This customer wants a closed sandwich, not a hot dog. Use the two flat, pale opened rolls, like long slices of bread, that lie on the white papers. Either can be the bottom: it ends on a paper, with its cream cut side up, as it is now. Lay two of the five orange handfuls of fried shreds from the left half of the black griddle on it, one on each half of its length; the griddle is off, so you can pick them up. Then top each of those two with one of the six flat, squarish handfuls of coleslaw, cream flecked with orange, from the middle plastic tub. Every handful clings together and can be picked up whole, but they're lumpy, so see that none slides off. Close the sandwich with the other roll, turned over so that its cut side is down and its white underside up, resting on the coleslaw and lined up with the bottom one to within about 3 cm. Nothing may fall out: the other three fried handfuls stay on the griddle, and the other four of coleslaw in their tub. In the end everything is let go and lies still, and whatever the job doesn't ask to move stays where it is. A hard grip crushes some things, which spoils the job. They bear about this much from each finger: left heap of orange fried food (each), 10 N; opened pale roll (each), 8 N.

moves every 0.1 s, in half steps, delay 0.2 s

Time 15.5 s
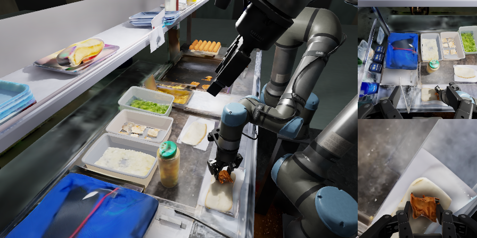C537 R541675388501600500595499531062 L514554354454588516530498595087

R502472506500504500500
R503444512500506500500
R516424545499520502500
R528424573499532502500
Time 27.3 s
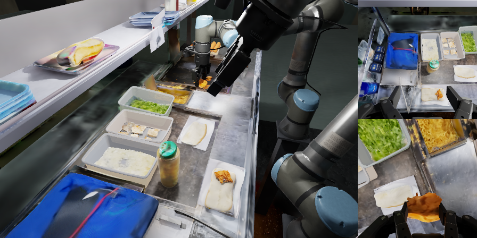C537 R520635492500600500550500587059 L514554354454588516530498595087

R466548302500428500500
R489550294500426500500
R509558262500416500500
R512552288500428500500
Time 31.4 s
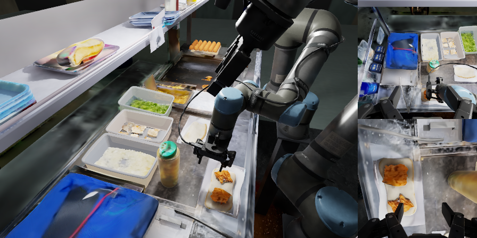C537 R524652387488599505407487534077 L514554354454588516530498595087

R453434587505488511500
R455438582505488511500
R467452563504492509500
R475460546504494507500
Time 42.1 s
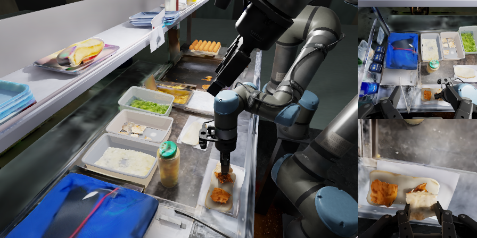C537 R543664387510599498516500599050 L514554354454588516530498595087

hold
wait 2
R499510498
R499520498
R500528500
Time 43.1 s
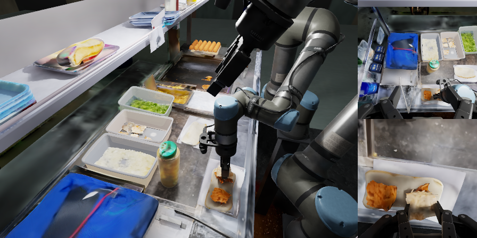C537 R543669387510599499516500599050 L514554354454588516530498595087

R501512502
R502506501500500500527
R502504501500500500527
R501502502500500500527
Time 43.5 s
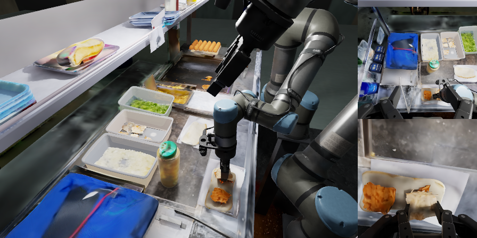C537 R543671387510599498516500599050 L514554354454588516530498595087

R501502502500500500519
R500500500500500500507
hold
R497474505
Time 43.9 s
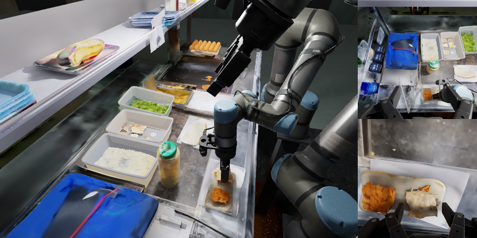C537 R543672387510599498516500599077 L514554354454588516530498595087

R494450508500496500500
R473430530499484502500
R453432550499470504500
R439434566498462507500
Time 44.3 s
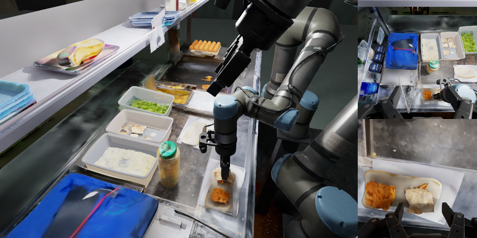C537 R542665389510599499513500599077 L514554354454588516530498595087

R439436566498462507500
R439436568498462507500
R437434568500462506500
R437436568500462506500
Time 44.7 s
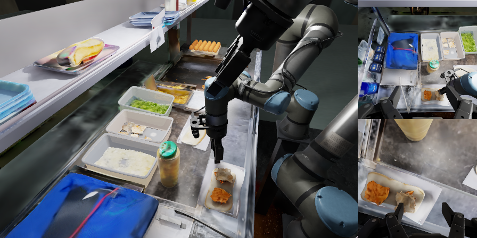C537 R531654401507600500489501599077 L514554354454588516530498595087

R437436568498462507500
R443438565498464507500
R446440562498464507500
R458454546500472506500
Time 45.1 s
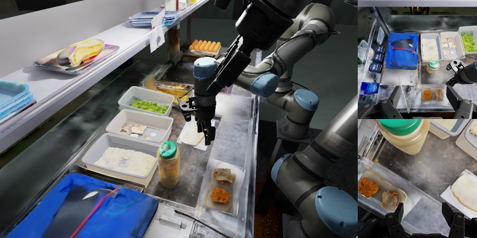C537 R520643413503600500465501594077 L514554354454588516530498595087

R468466535499480504500
R484482517501492502500
R492490508
hold
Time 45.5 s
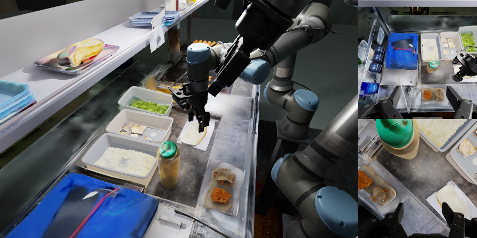C537 R513636421500600500452500588077 L514554354454588516530498595087

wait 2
R496500499500498500500
R482506503501492502500
R465512507501484504500
R445520512500478508500
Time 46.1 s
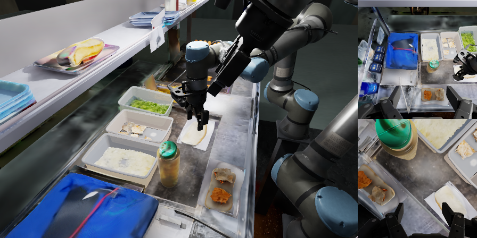C537 R512636420500600500451500587077 L514554354454588516530498595087

R430524516501472510500
R417532522503466512500
R406536527506460513500
R401540532507456513500
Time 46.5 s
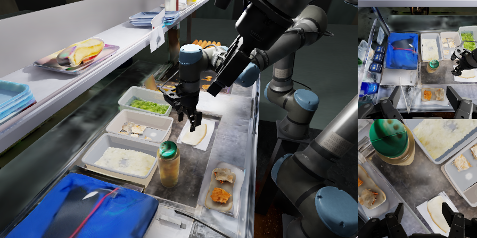C537 R501640423494600501437496577077 L514554354454588516530498595087

R398542537509456512500
R397544542511456511500
R398546545511456511500
R403546548511456511500
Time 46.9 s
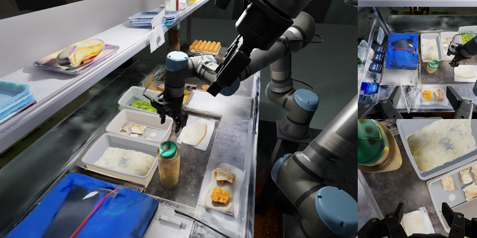C537 R482648429486599503418486556077 L514554354454588516530498595087

R412546550513460511500
R422542548513464509500
R433538545512468507500
R446532537510474506500
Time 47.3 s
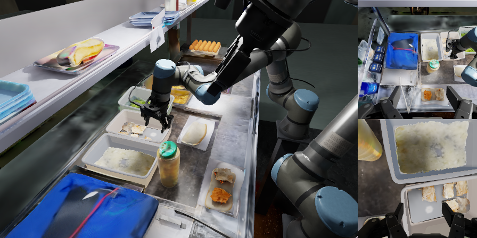C537 R466656438478597506408477531077 L514554354454588516530498595087

R460524529509480504500
R474514519505488503500
R488506509
R497502503
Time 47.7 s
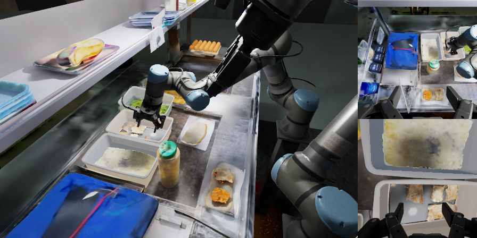C537 R458661444474596508405473517077 L514554354454588516530498595087

hold
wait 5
R501512502499500496500
R501522502496500493500
R501530502495500489500
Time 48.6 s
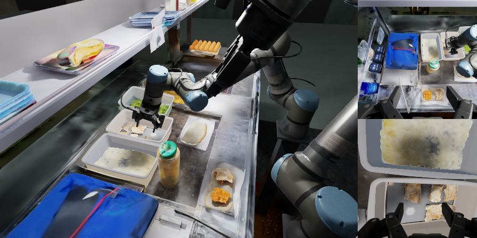C537 R457662444474596508405473516077 L514554354454588516530498595087

R500528500495500489500
R500528500496500491500
R500528500496500491500
R500528500496500491500
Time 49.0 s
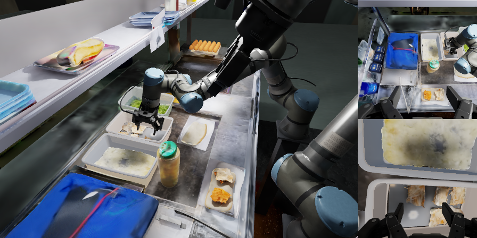C537 R458667444481598505403480517077 L514554354454588516530498595087

R500528500495500489500
R500528500494500491500
R498528501494500491500
R500528500494500491500
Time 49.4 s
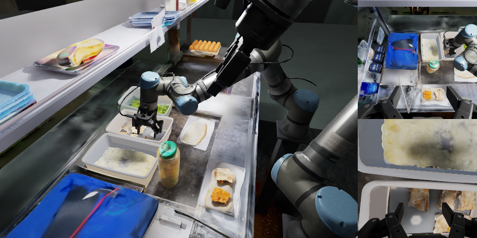C537 R458673444487599502402487518077 L514554354454588516530498595087

R500528500495500489500
R500528500495500489500
R498528501496500491500
R500528500496500491500
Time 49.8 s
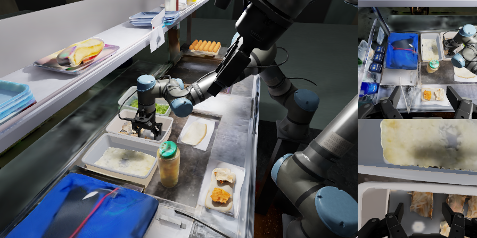C537 R458678444494600498402494518077 L514554354454588516530498595087

R500528500496500491500
R500524500496498493500
R498518501
R498512501
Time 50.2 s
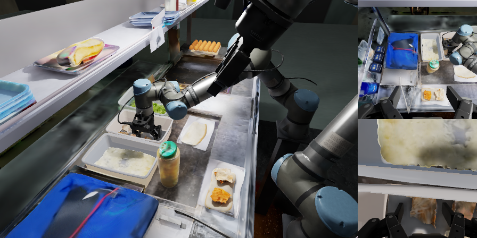C537 R458684444499600495402500518077 L514554354454588516530498595087

R498508501
R498502501501500502460
R500500500500500500460
R500498500500500500460
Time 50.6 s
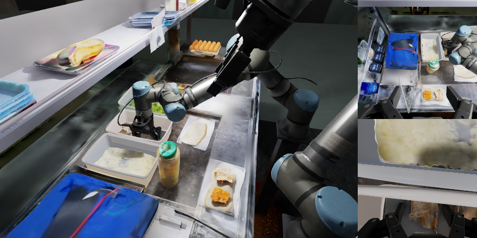C537 R458686444499600495402500518077 L514554354454588516530498595087

R500496500500500500469
R501500502500500500481
R501500502500500500482
R501472502500500500482
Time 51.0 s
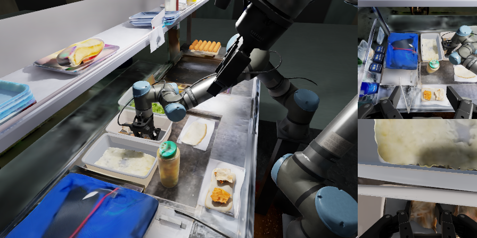C537 R458685444499600495402500518048 L514554354454588516530498595087

R502444501
R518408504507506511490
R533392506511510520490
R554388502515514525490
